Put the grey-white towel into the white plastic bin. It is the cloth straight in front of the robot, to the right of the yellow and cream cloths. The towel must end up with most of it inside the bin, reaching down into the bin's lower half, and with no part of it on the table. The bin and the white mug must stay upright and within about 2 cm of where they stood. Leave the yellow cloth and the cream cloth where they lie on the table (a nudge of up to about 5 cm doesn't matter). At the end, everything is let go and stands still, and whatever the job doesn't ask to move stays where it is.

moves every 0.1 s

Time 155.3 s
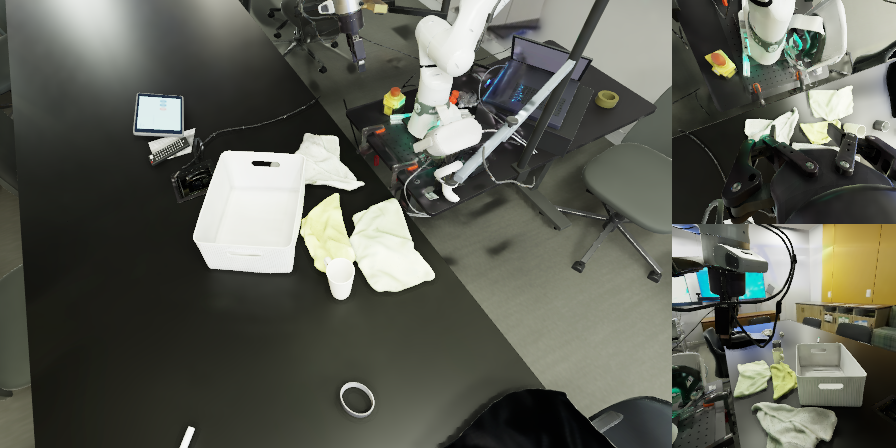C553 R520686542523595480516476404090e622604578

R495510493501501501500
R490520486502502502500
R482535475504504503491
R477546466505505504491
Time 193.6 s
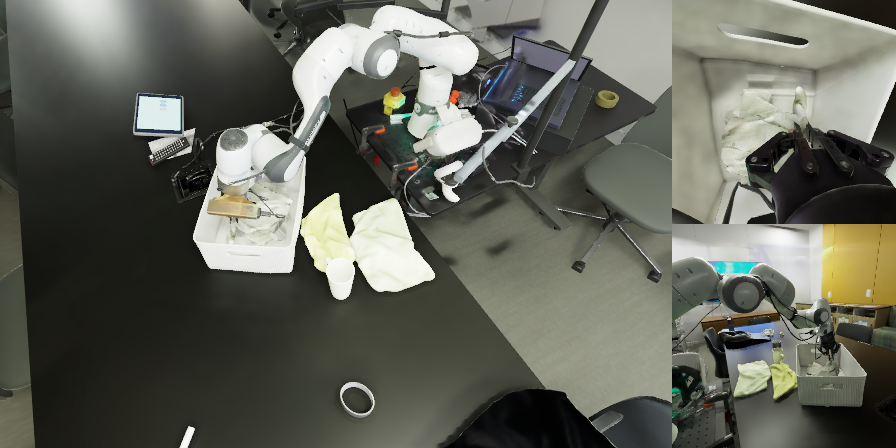C553 R419755445479598502402479500014e521655517

R493510492501498503490
R495509493501498503490
R495509493501498503490
R496508493501498503490
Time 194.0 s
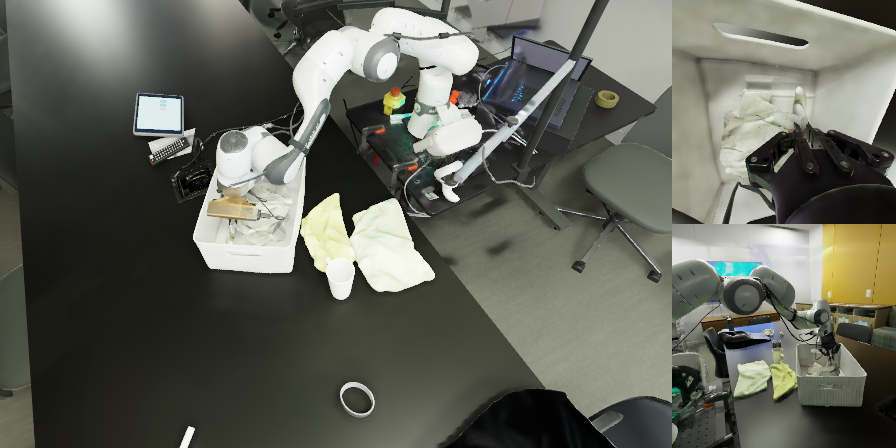C553 R418757444478598502402478499014e521657516

R496506495
R497503497
R497501500
R498499501
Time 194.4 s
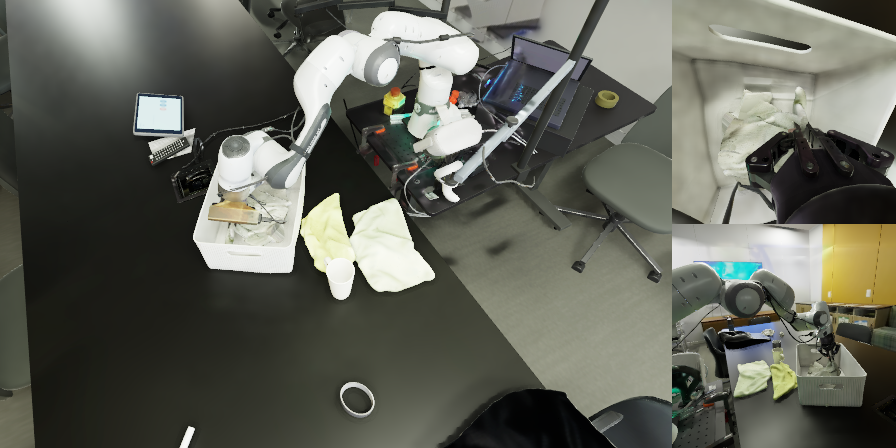C553 R418758443476597502403476497014e521659515

R499499502
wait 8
R502500501
R502500500
R502500500
R502500500
R502500500
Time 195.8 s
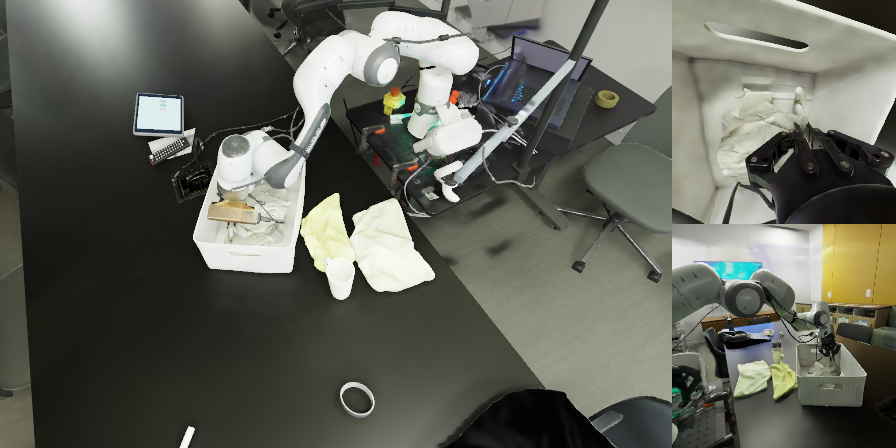C553 R417758443476597502403476497014e521659515

R502500500500500499540
R502499500500500499540
R502499500500500499540
R502499500500500499531
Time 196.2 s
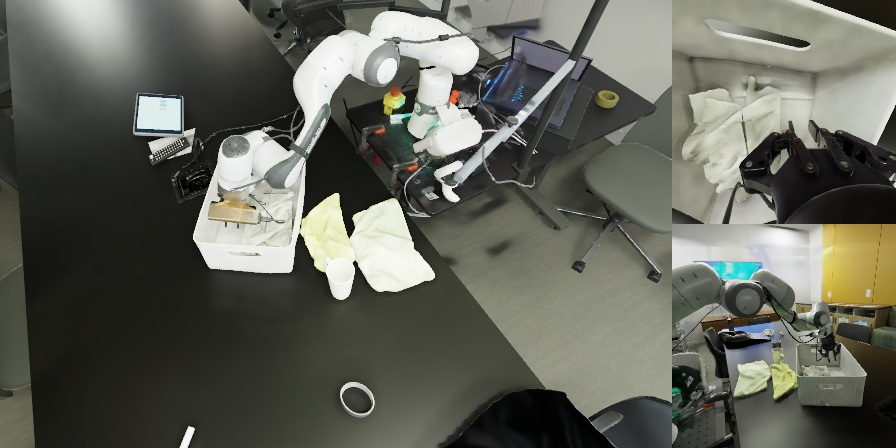C553 R417758443476597502403476497038e521659515

R501498499500500500522
R501498499500500500513
R501498500
R500498500
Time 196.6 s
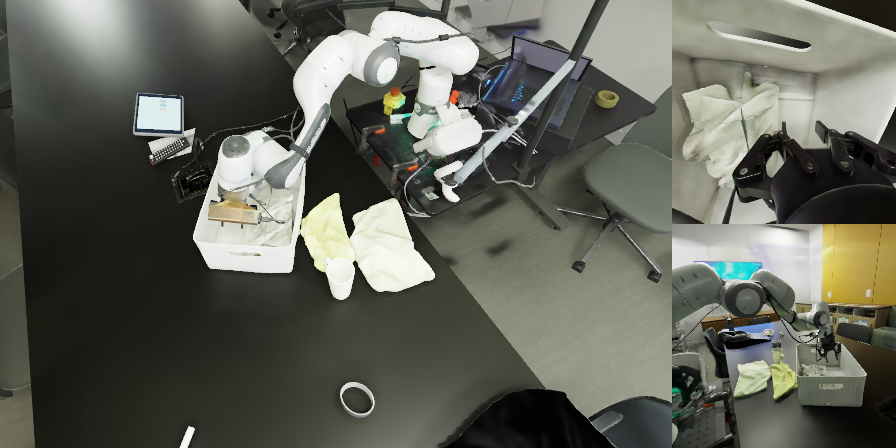C553 R418758443476597502403477497056e521659515

R500498500
R500498500
R500498500
R500498500
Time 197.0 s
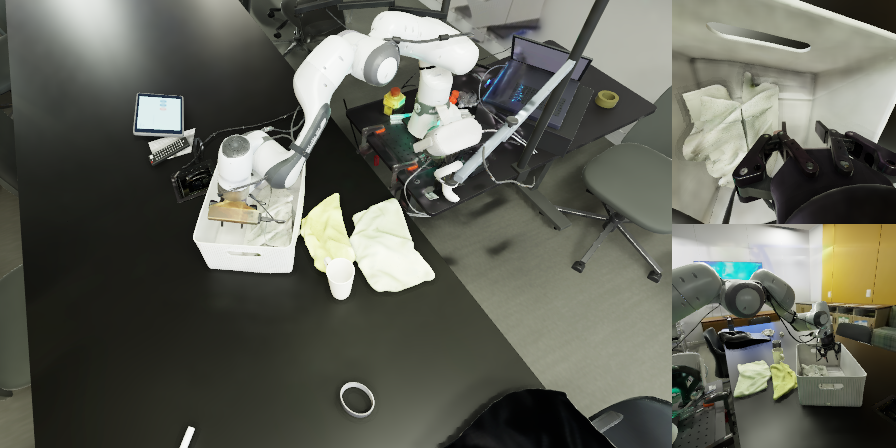C553 R417758443476597502403476497056e521659515

hold
hold
R504488501
R507476500
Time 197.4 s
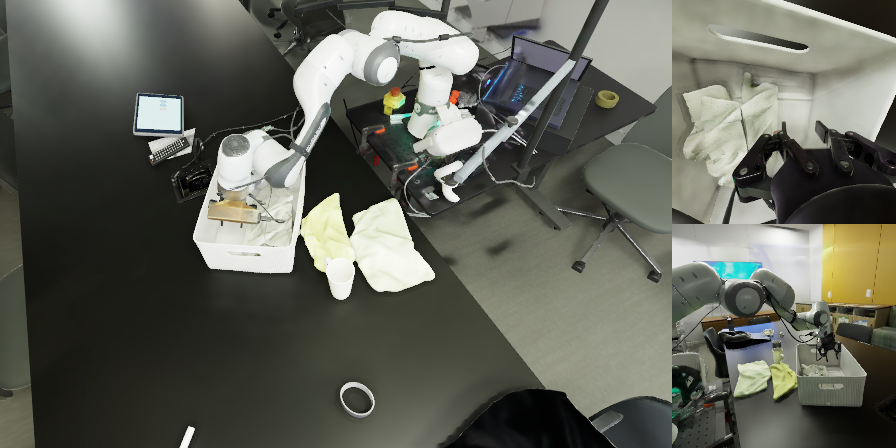C553 R417757443476597502403476497056e521658515

R512456500
R518440500
R523431502
R527428503
